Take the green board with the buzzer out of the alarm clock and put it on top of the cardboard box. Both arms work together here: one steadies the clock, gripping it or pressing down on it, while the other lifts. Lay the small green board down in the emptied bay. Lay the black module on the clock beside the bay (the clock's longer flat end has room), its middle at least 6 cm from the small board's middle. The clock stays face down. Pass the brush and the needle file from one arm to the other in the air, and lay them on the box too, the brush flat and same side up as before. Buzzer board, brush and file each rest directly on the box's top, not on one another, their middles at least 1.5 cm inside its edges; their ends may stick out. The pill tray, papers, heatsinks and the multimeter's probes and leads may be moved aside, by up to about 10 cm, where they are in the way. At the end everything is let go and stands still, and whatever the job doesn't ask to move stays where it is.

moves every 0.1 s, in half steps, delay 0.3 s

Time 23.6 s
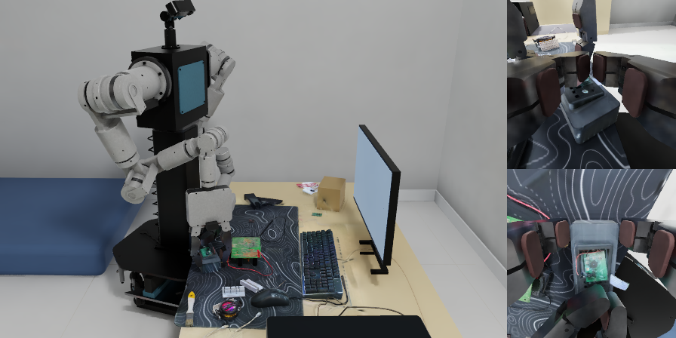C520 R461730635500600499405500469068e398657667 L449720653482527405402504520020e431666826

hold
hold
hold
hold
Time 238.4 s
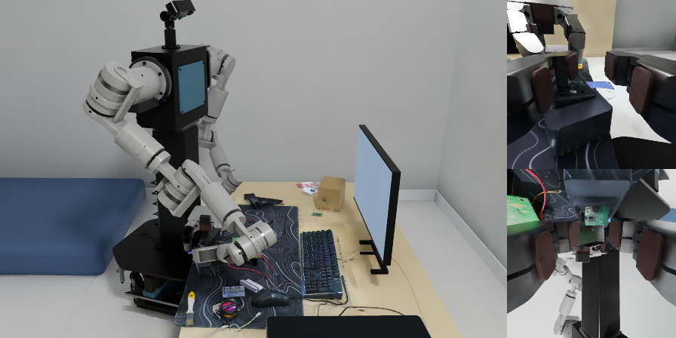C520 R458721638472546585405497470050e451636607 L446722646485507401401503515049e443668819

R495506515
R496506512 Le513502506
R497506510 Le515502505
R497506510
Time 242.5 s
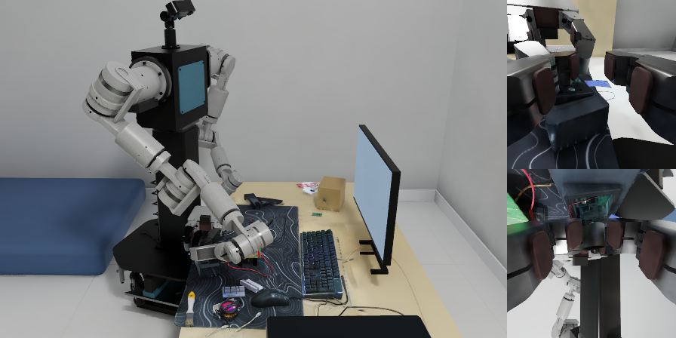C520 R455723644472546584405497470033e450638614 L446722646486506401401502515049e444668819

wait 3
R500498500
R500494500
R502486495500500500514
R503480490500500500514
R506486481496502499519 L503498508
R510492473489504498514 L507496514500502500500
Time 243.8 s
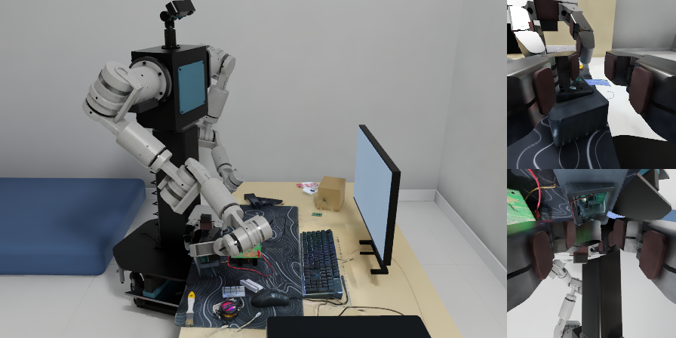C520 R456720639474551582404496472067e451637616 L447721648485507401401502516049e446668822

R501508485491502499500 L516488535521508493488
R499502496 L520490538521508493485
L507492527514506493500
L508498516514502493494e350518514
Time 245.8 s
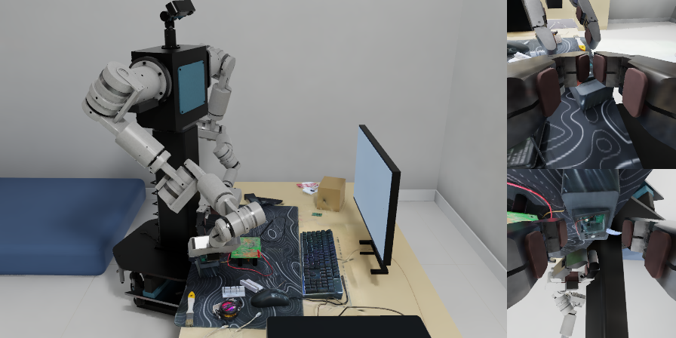C520 R458722633480562576403497477087e449640621 L454719659480530407402502522020e454667839

hold
hold
hold
hold
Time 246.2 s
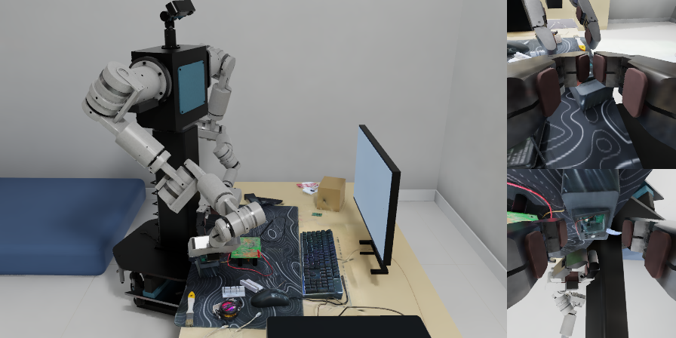C520 R458722633480562576403497477087e449640621 L454719659480530407402502522020e454667839

hold
hold
hold
hold
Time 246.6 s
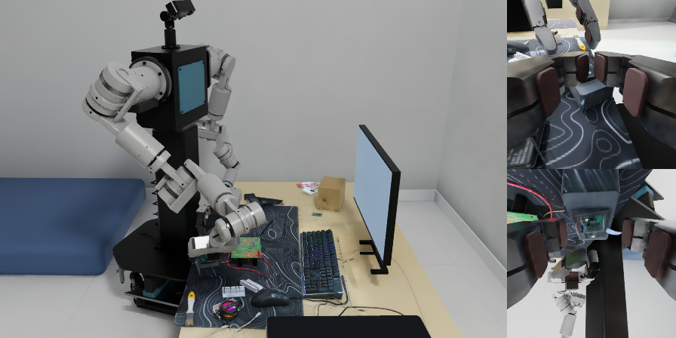C520 R458722633480562576403497477087e449640621 L454719659480530407402502522020e454667839

hold
hold
hold
hold
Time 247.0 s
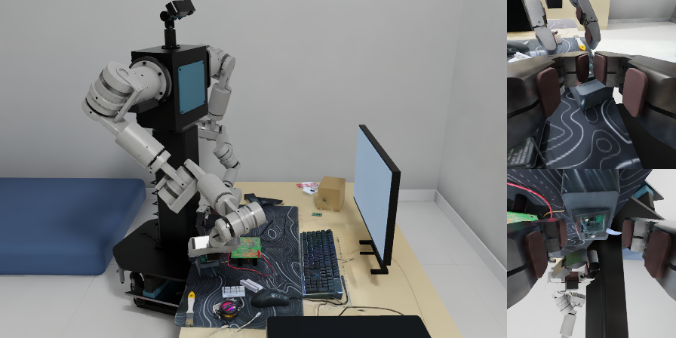C520 R458722633480562576403497477087e449640621 L454719659480530407402502522020e454667839

hold
hold
hold
hold
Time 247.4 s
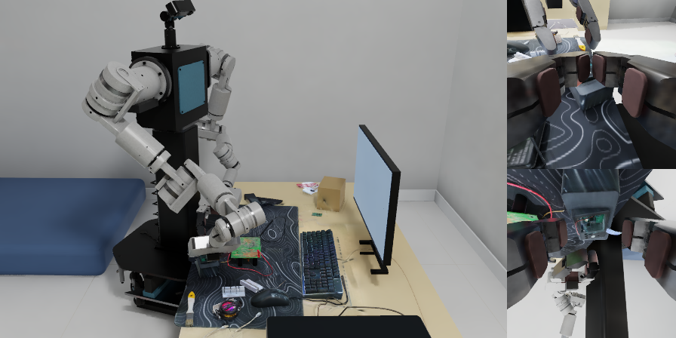C520 R458722633480562576403497477087e449640621 L454719659480530407402502522020e454667839

hold
hold
hold
hold
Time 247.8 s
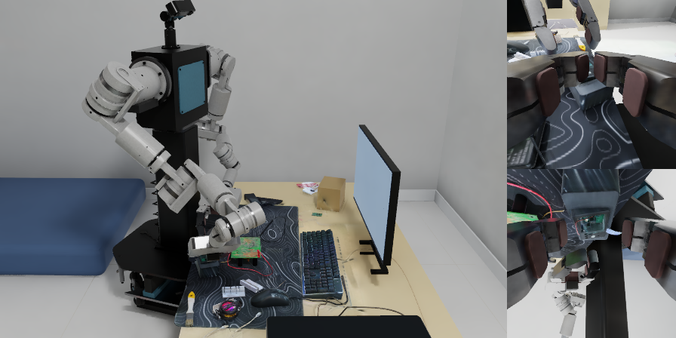C520 R458722633480562576403497477087e449640621 L454719659480530407402502522021e454667839

hold
hold
hold
hold
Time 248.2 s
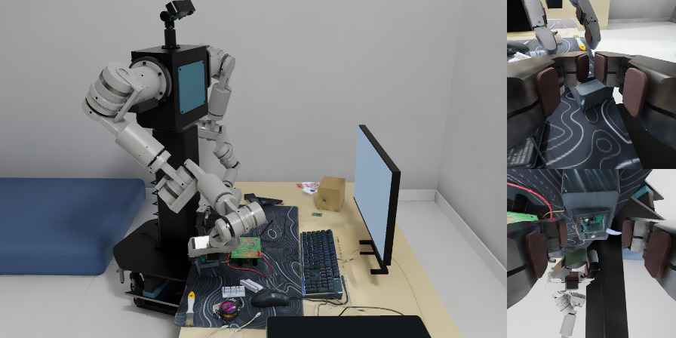C520 R458722633480562576403497477087e449640621 L454719659480530407402502522020e454667839

hold
hold
hold
hold
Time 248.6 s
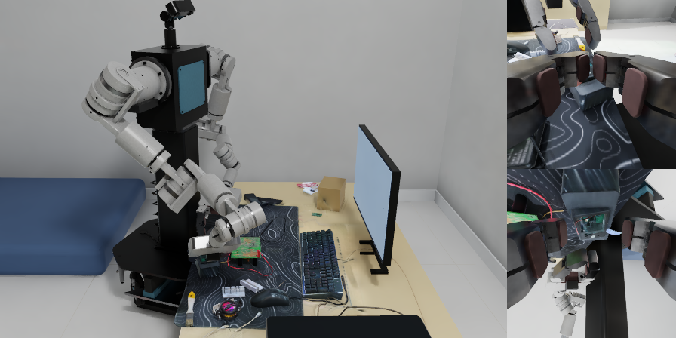C520 R458722633480562576403497477087e449640621 L454719659480530407402502522020e454667839

hold
hold
hold
hold
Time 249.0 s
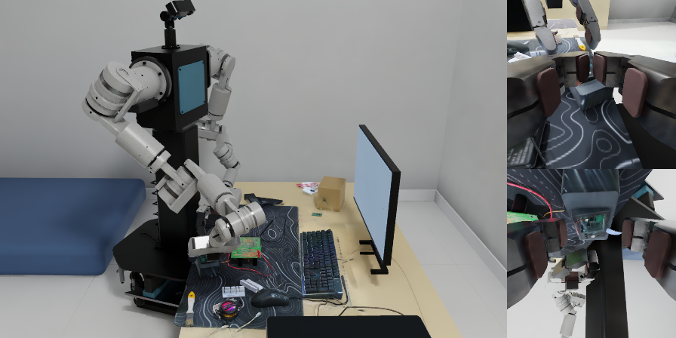C520 R458722633480562576403497477087e449640621 L454719659480530407402502522020e454667839

hold
hold
hold
hold
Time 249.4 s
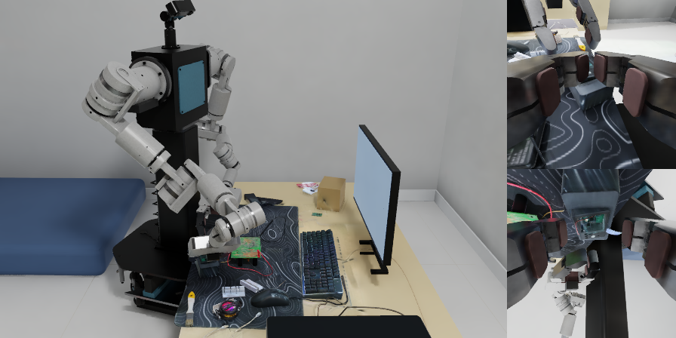C520 R458722633480562576403497477087e449640621 L454719659480530407402502522021e454667839

hold
hold
hold
hold
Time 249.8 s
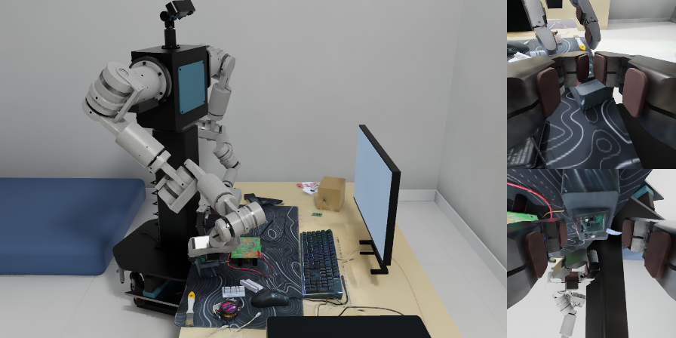C520 R458722633480562576403497477087e449640621 L454719659480530407402502522020e454667839

hold
hold
hold
hold
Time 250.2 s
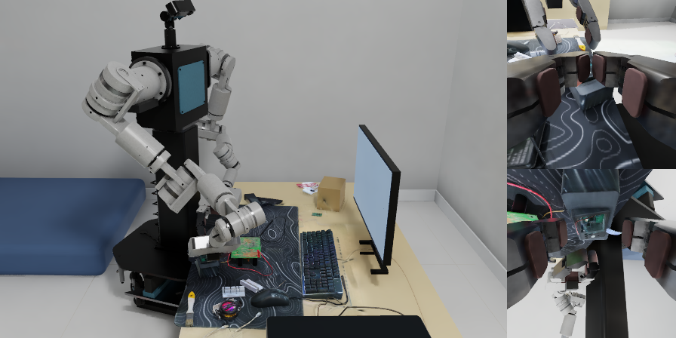C520 R458722633480562576403497477087e449640621 L454719659480530407402502522020e454667839

hold
hold
hold
hold
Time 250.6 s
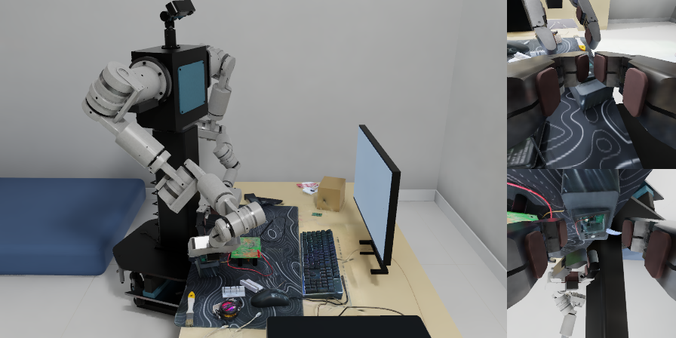C520 R458722633480562576403497477087e449640621 L454719659480530407402502522021e454667839

hold
hold
hold
hold
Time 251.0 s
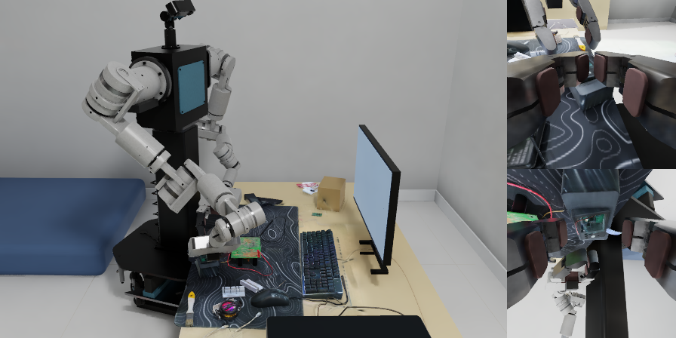C520 R458722633480562576403497477087e449640621 L454719659480530407402502522020e454667839

hold
hold
hold
hold
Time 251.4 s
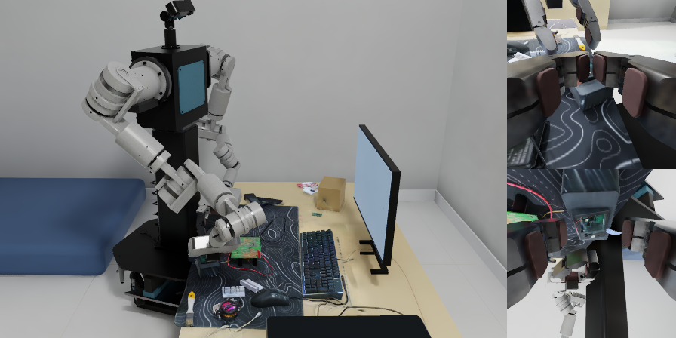C520 R458722633480562576403497477087e449640621 L454719659480530407402502522020e454667839

hold
hold
hold
hold
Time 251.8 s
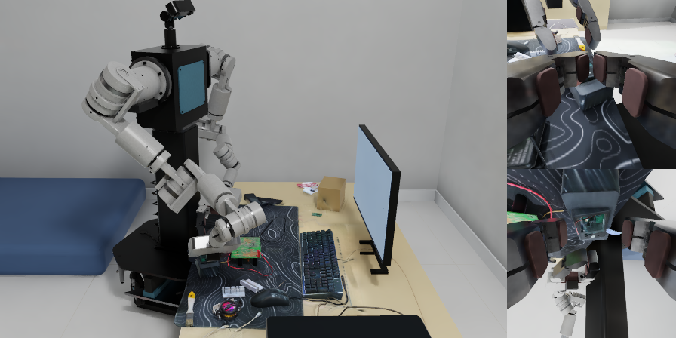C520 R458722633480562576403497477087e449640621 L454719659480530407402502522020e454667839

R505512496497500499500
R510522492493498498500
R506532494
R503538497
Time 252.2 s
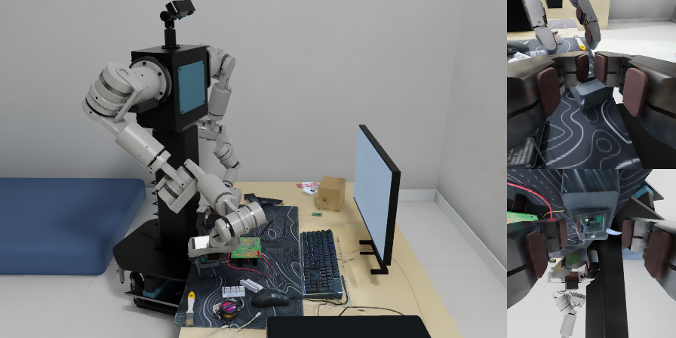C520 R458723633480562576403497477087e449640621 L454719659480530407402502522020e454667839

R500534500
R498530501
R498516501500500500490
R500504500500500500490
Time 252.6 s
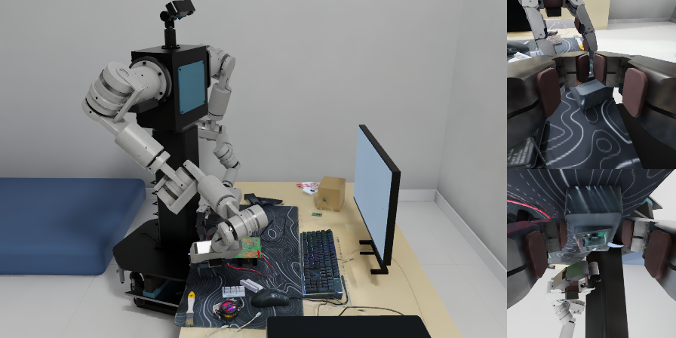C520 R459729631480564574403497476087e449641621 L454719659480530407402502522020e454667839

R500500500499500498496
hold
R500502500
hold
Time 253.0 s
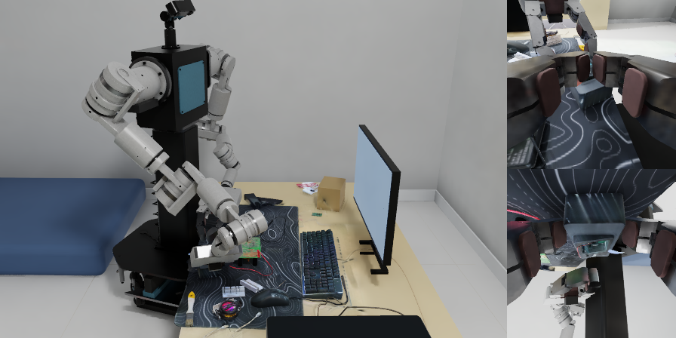C520 R459732631480564574403497476074e448642620 L454719659480530407402502522020e454667839

R500500500500500500494
hold
R499502509500508500500
R497502516500514500500
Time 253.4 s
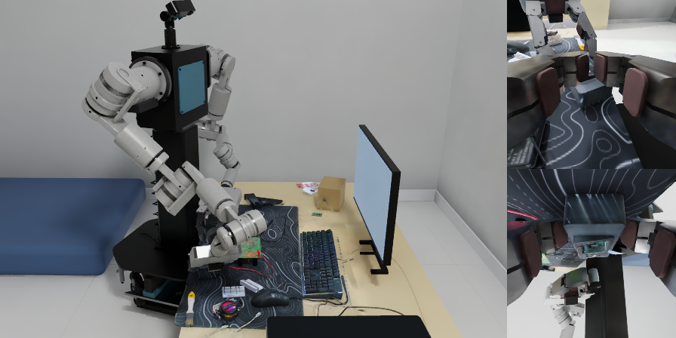C520 R459732631480564574403497476070e447642620 L454719659480530407402502522021e454667839

R495500523500520500500
R496500525500522500500
R495500523501522502500
R495500521501520502507
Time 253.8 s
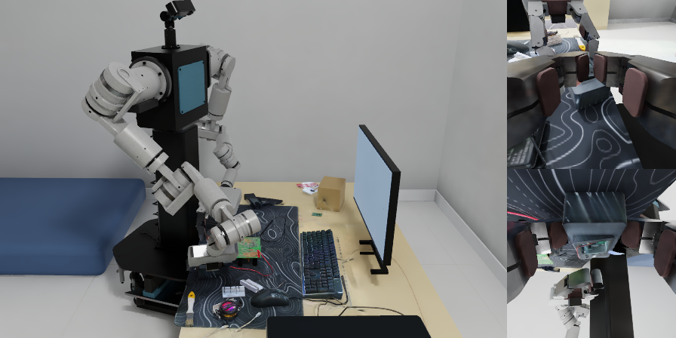C520 R459733633486565575401498483066e446643623 L454719659480530407402502522020e454667839

R496500514500510500500
R498500507
hold
hold
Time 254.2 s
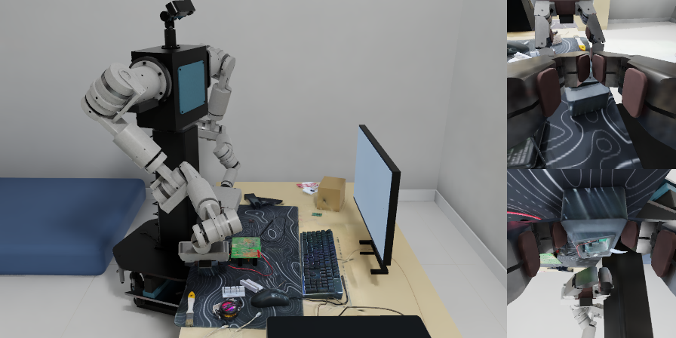C520 R458733637496565576400497497067e444645629 L454719659480530407402502522020e454667839

R500500500500500500506
hold
R500500500500500500505
hold
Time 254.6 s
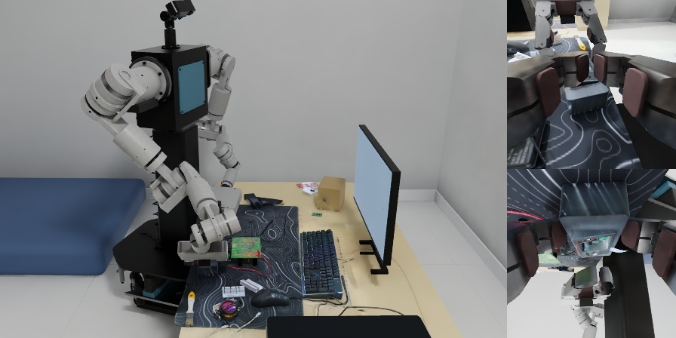C520 R458732638496564576400497498068e443646630 L454719659480530407402502522021e454667839

hold
R500500500500500500508
hold
hold
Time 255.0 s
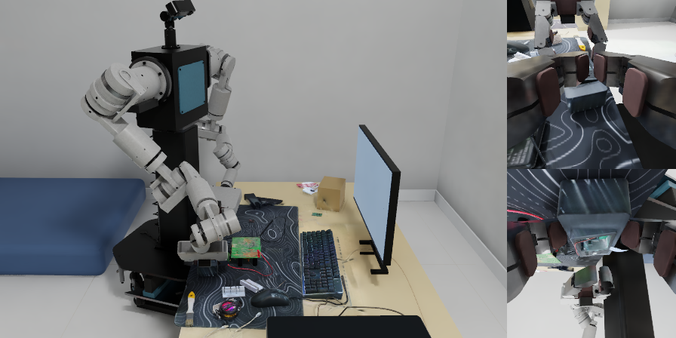C520 R458732638496564576400497498065e443646630 L454719659480530407402502522020e454667839

hold
hold
R502500499500500500505
hold
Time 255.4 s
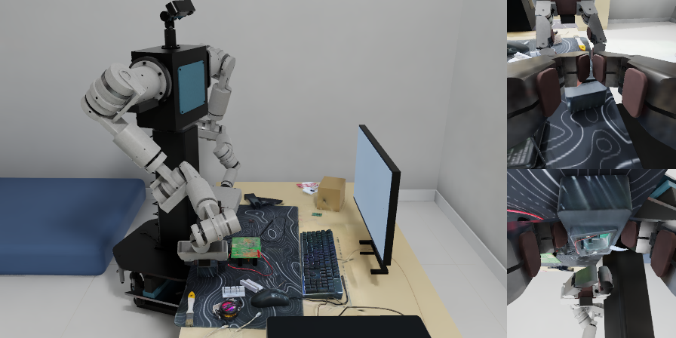C520 R458732638496564577400497498067e443646630 L454719659480530407402502522020e454667839

hold
hold
hold
R500500500500500500506
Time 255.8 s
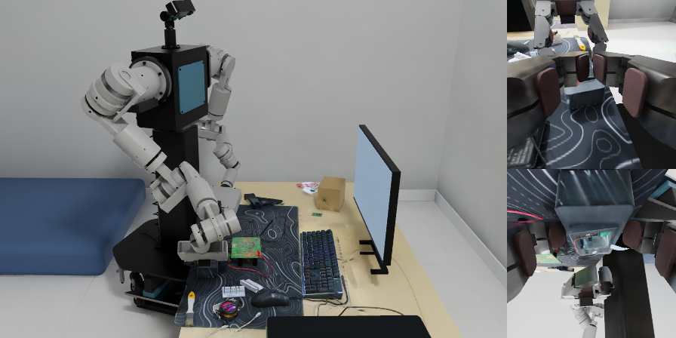C520 R458732638496564576400497498068e443646630 L454719659480530407402502522020e454667839

hold
R500500500500500500505
hold
hold
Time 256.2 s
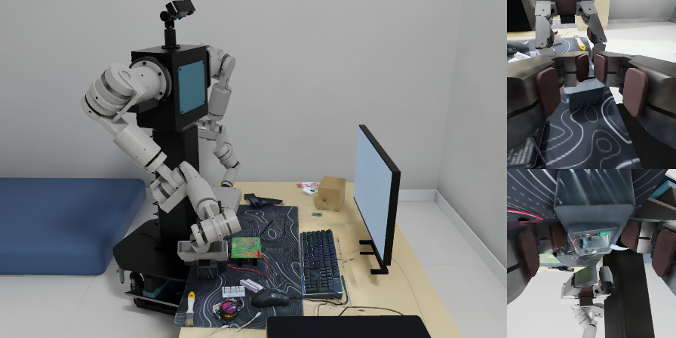C520 R458732638496564576400497498067e443646630 L454719659480530407402502522020e454667839

hold
hold
R500500500500500500506
hold
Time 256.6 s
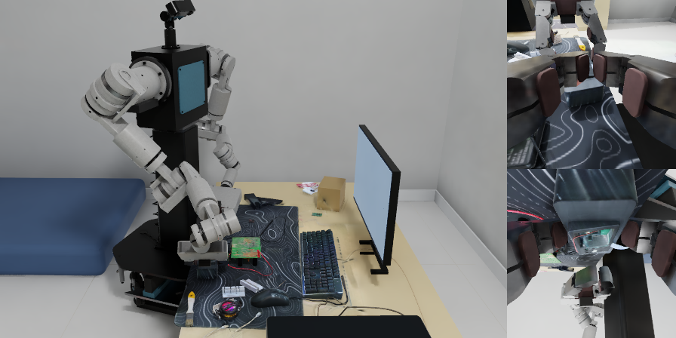C520 R458732638496564576400497498067e443646630 L454719659480530407402502522020e454667839

hold
hold
hold
R500500500500500500507
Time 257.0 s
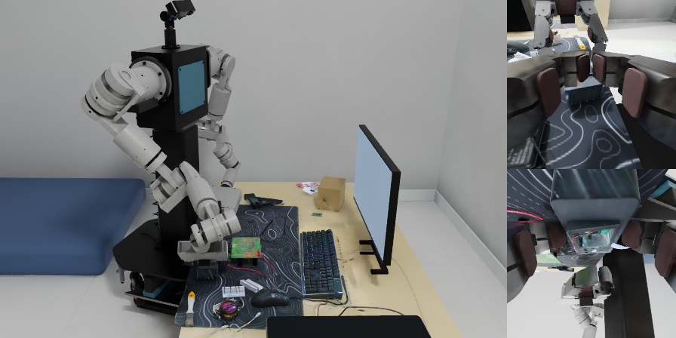C520 R458732638496564576400497498066e443646630 L454719659480530407402502522020e454667839

hold
hold
hold
hold
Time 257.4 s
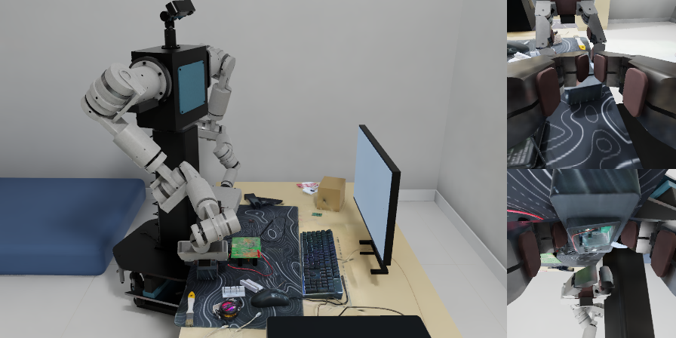C520 R458732638496564576400497498066e443646630 L454719659480530407402502522021e454667839

R500500500500500500506
hold
hold
hold
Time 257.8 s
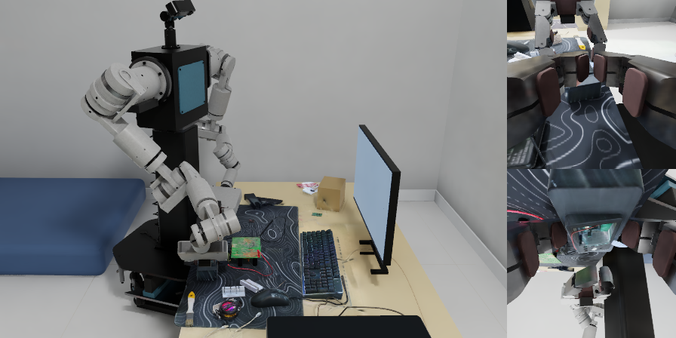C520 R458732638496564576400497498068e444646630 L454719659480530407402502522020e454667839

hold
R500500500500500500506
hold
R500500500500500500505
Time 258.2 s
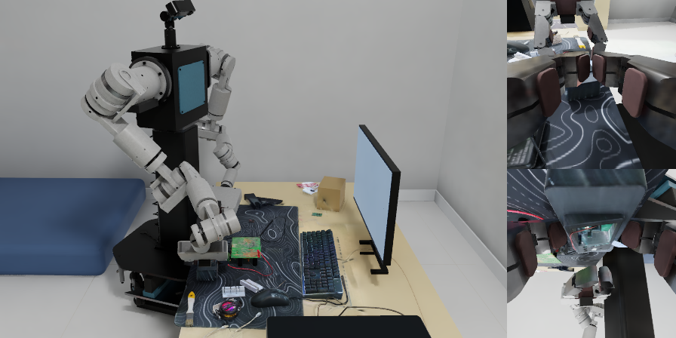C520 R458732638496564576400497498065e444646630 L454719659480530407402502522020e454667839

hold
hold
R500500500500500500506
hold
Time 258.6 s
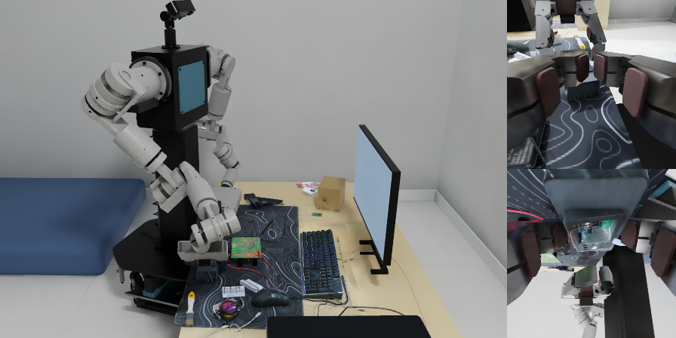C520 R458732638496564576400497498066e444645630 L454719659480530407402502522021e454667839

R500500500500500500505
hold
hold
R500500500500500500505
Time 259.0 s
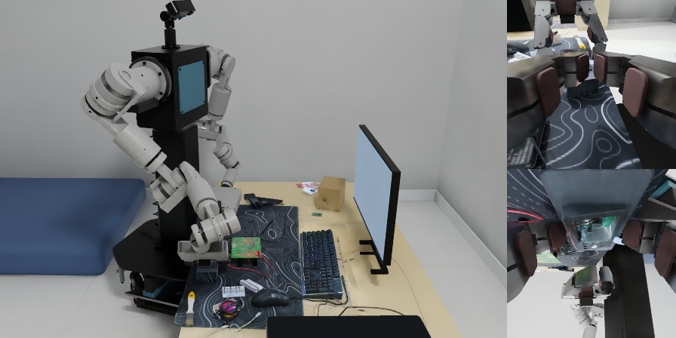C520 R458732638496564576400497498068e444645630 L454719659480530407402502522020e454667839

hold
R500500500500500500506
hold
hold
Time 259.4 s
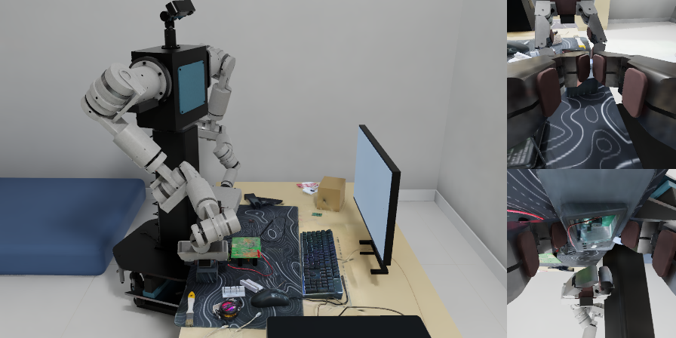C520 R458732638496564576400497498066e444645630 L454719659480530407402502522020e454667839

R500500500500500500505
hold
R500500500500500500507
hold
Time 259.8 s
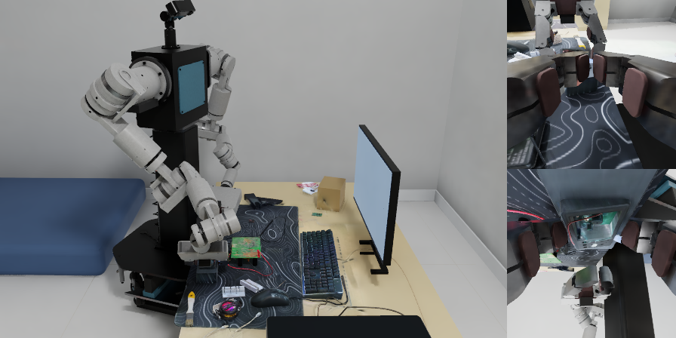C520 R458732638496564576400497498067e444645630 L454719659480530407402502522020e454667839

hold
hold
hold
R500500500500500500506
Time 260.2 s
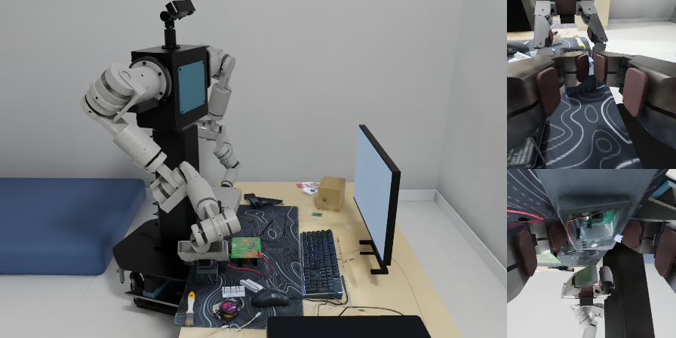C520 R458732638496564576400497498066e444645630 L454719659480530407402502522020e454667839

hold
hold
hold
hold
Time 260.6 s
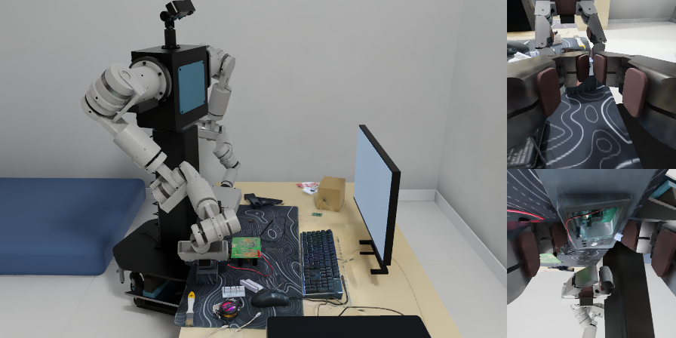C520 R458732638496564576400497498067e444645630 L454719659480530407402502522020e454667839

hold
hold
R500500500500500500507
hold
